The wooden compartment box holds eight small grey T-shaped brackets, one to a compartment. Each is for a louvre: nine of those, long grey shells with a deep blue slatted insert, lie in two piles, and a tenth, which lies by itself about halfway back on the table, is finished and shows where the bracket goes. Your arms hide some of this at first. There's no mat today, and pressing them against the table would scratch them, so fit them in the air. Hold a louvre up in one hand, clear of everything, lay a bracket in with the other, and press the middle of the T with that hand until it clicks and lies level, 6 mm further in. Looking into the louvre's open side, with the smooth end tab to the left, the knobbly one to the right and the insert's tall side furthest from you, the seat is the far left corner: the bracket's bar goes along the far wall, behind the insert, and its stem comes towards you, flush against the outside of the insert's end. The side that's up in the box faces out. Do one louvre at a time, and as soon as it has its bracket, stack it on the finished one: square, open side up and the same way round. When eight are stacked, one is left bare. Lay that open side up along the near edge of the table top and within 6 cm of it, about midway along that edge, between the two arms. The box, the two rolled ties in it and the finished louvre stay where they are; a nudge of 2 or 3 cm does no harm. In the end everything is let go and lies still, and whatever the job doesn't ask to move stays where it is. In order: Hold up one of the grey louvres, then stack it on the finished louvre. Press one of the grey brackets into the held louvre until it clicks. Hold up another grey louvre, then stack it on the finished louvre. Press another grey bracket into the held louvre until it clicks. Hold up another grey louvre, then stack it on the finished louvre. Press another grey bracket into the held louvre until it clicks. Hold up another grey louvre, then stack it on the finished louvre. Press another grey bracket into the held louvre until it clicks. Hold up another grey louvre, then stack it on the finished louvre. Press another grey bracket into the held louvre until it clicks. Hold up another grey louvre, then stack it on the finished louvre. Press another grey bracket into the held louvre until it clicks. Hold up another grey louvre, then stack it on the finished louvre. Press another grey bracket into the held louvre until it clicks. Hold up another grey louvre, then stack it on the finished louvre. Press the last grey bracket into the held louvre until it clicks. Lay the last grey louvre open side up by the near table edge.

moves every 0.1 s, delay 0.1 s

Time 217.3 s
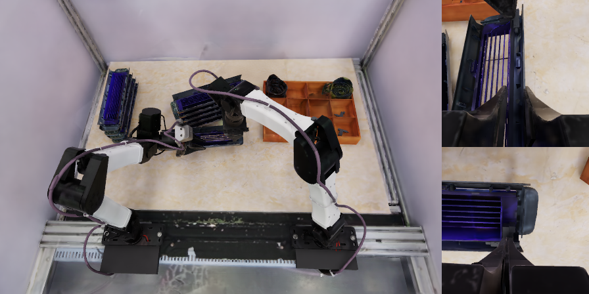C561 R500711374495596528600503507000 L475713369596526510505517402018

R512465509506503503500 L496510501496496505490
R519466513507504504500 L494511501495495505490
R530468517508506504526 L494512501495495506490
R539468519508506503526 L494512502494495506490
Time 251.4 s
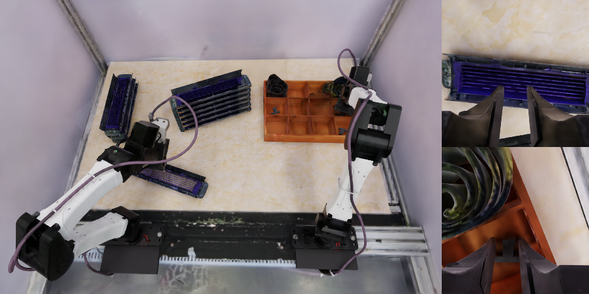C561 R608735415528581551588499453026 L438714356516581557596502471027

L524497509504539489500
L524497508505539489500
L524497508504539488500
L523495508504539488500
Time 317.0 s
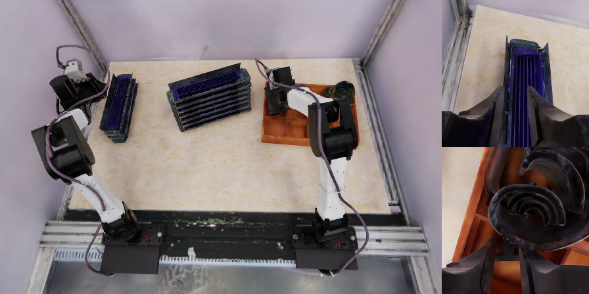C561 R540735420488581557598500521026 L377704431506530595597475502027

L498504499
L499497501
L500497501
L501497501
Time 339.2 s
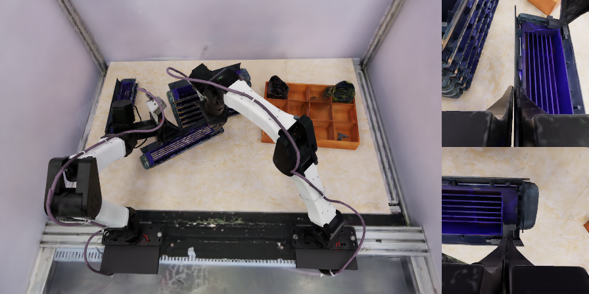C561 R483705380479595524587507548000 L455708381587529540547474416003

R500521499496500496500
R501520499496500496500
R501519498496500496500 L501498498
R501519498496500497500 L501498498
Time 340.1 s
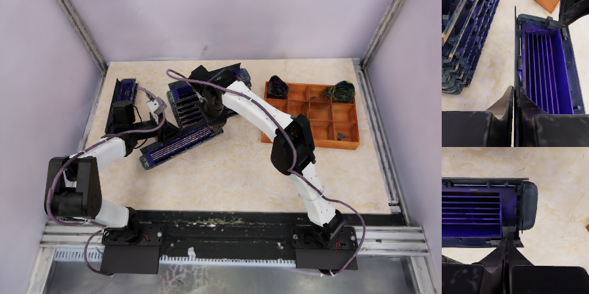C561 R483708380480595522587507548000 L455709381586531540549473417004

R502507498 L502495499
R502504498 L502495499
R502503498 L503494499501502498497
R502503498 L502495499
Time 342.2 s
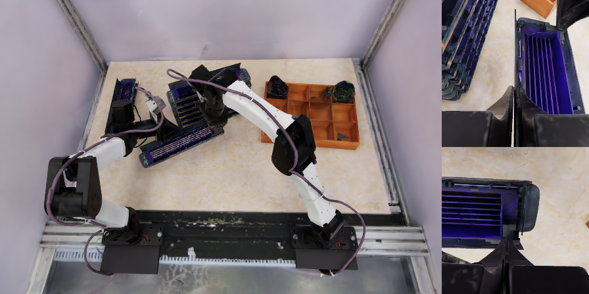C561 R484706379480596522587507548000 L456707381588527538545473415004

R509459505509502506500 L497508500498498504497
R514460505510503506500 L496510500498497504497
R524462504511505506500 L496512499497496504497
R531465505511506506500 L494514500497495505497
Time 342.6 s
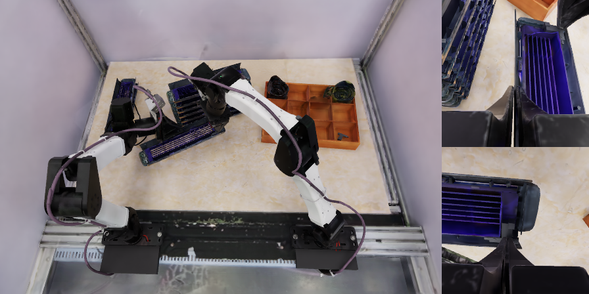C561 R486703378480595523587507548000 L456704381590525536542474413003

R538468506512508506500 L494514501497494505497
R542471504512509505500 L493514503498494506497
R543473505513509506526 L493512503498494505497
R539472509515509507526 L495510501497495504497
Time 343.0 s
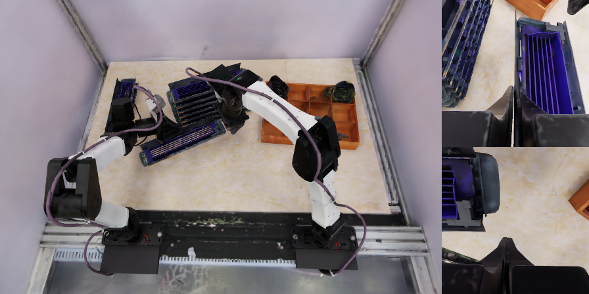C561 R500704375484596524591505541002 L457704380590526536543474413004

R531471513516507508522 L497507499497497503498
R531473514516507508500 L500499497498499503497
R533476513516507507500 L502493495
R538478512515507506500 L504487494499501502497
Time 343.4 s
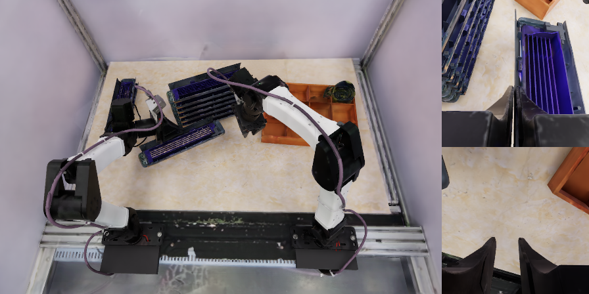C561 R513705374486595528594504534026 L456705380588528537545473415004

R525474514515505506500 L503488498
R525474515516505506500 L506483497500502501497
R527477513516505505500 L508480494499503501497
R537482510515507504500 L511473491499504501497
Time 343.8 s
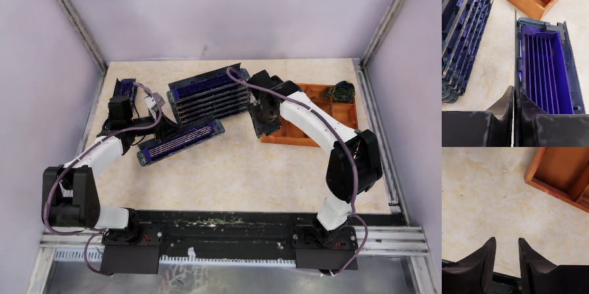C561 R523706373487594532596504527026 L456700379589528537544473414004

R528477513514505504500 L509478493500504501498
R527476514515505504500 L509478493500504501497
R528478513515504504500 L510479493498504501497
R538483509515506503500 L512474492497505500497
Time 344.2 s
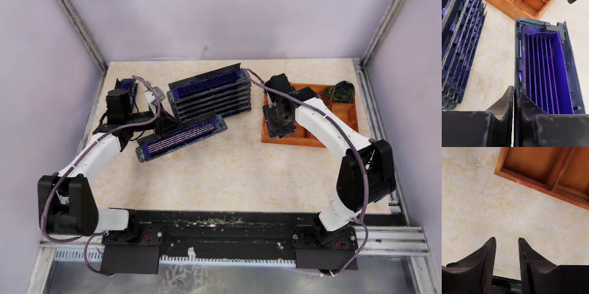C561 R535707372490593535598503521026 L459692377590528534541475412004

R529480511514505504500 L510478493499504500498
R526478513515504504500 L509478495499504500497
R526480514515503503500 L510479496497504500497
R534484511514504503500 L513473497497505500497
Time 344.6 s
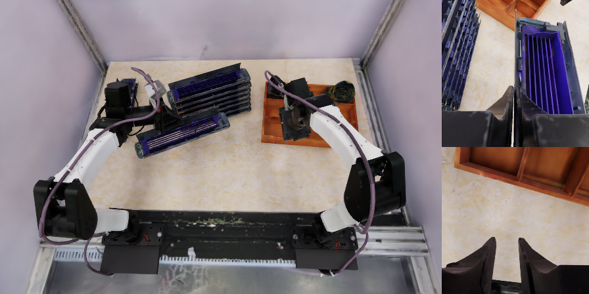C561 R547710371493592539599502513026 L462683376591528531538475411004

R527481512514503503500 L511480499498504500497
R526480513515503503500 L511485501497503500497
R527481513515502502500 L510489504495503500497
R535484511515503502500 L512484507495503500497
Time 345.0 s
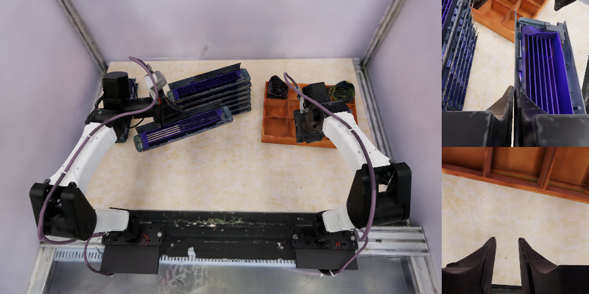C561 R557711369496591541600501506026 L464675376592527529535477409004

R529482512514503501500 L510488508496502500497
R528481513515502500500 L511490510495502500497
R528482514515501500500 L512493513494502500497
R537484513515503500500 L514489519494502500498
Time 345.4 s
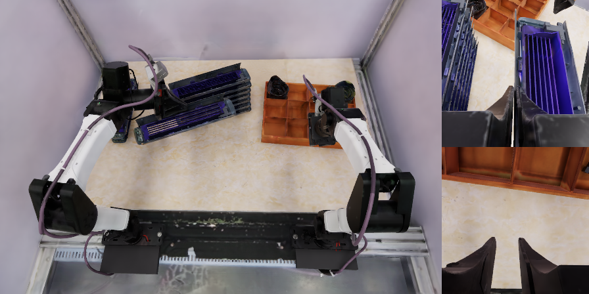C561 R568713368499590543600501499026 L466668378593526527533478408004

R530482514514503499500 L511494515494501500497
R529482515515501499500 L511497520494501500497
R530483515515501498500 L511501526494500500498
R539485513515503498500 L514501536494500500497
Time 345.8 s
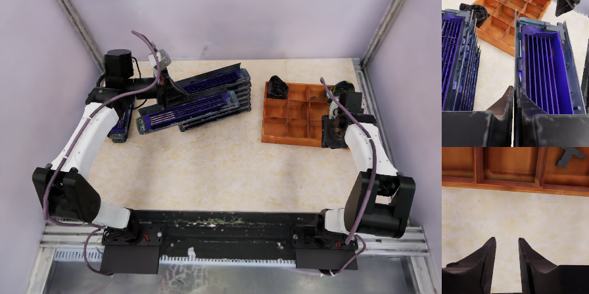C561 R578716367502590544600501492026 L469664384593526526532478408004

R532482514514502497500 L512504527495500500497
R531484516515501497500 L511507529495500500497
R529486517514500497500 L510508529496500500497
R530489515514501497500 L511507532496500500497
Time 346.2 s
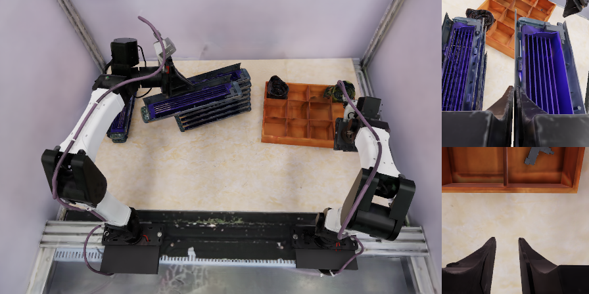C561 R589718365505588547599501486026 L471663393593526525531477408004

R527491516512501496500 L510511530496500500498
R518493517512498496500 L509512525496500500498
R513493518511497496500 L509510522496500500497
R511490518511498497500 L508508517497500500497
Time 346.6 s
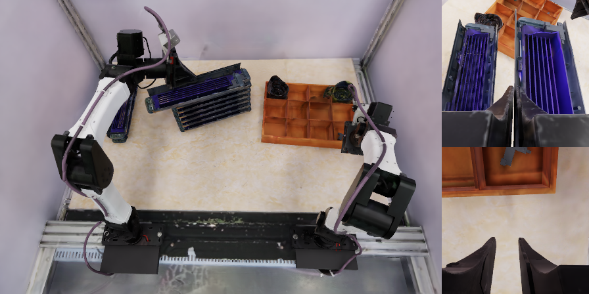C561 R595721364508587548598501482026 L473665401593526525531476408004

R510489519511498497500 L507508515497500500497
R508489519511498497500 L506509512497500500497
R506491518510498497500 L507510512497500500497
R505490517510498497500 L507510512497500500498
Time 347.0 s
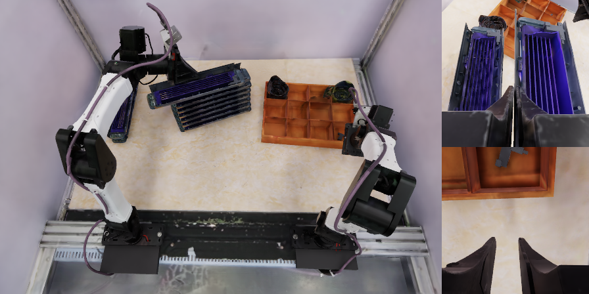C561 R597724364508587549598501482026 L474665405593526525531476408004

R506487518510498497500 L506512510497500500497
R506484518510498496500 L506513508
R506482518510498497500 L505512506
R506482517510498497500 L505511506
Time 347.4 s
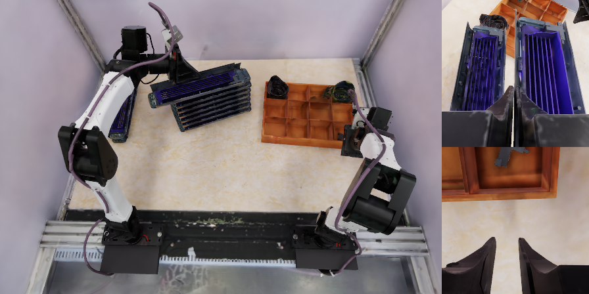C561 R597725364508587549598501483026 L474666406593526525531476408004

R505482516510498497500 L505511506
R505482516510498497500 L505511506
R505483514509499497500 L505511506
R504485511507499497500 L505511506
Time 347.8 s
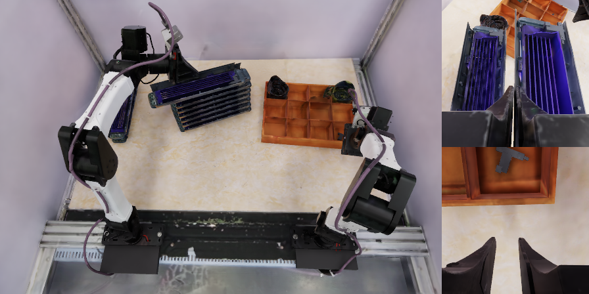C561 R597725366508585552599501484026 L474666406593526525531476408004

R503487508505500498500 L505510505
R502490506503500499500 L504507503
R502494504 L502503501
R502495503
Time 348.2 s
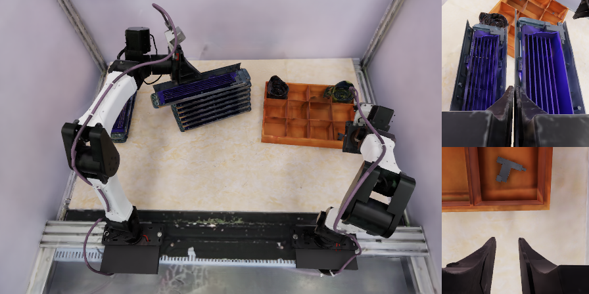C561 R598722368509582556599500484026 L476669408593526524531474408004

R502496502
R501498501
hold
hold
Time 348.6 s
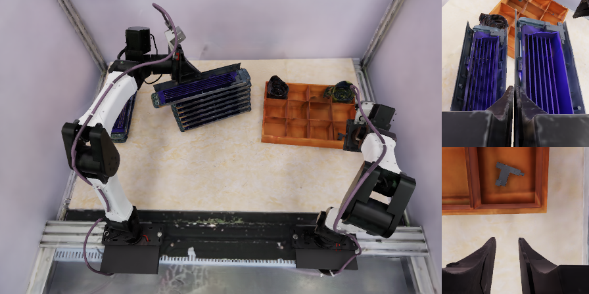C561 R598721369509582557599500484026 L476669408594526524531474408003

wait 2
R499501499
R499501499
R499501498
R499502498
R499502498
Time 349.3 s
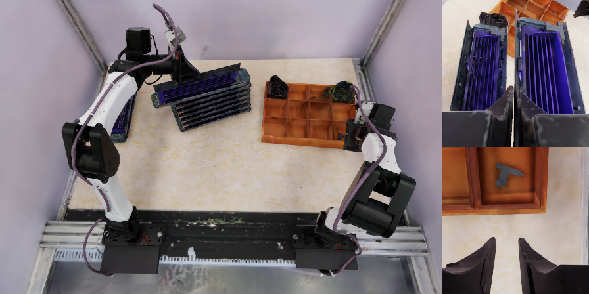C561 R598721369509582557599500484026 L476669408593527524531474409003

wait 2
L500499501
L501500503
L502500510
L503501516499500499497
L505501527
L507500533499499498498
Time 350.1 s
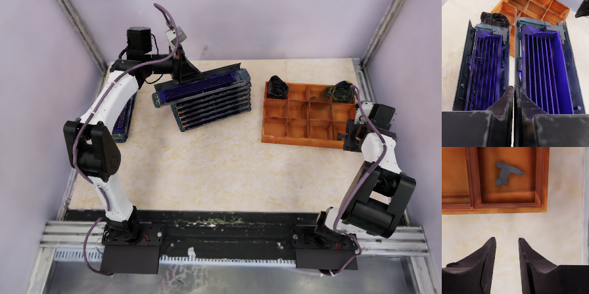C561 R598721369509582557599500484026 L476671410593527524531473409003

L508499538
L508499539
L508501537500499498497
L506504532
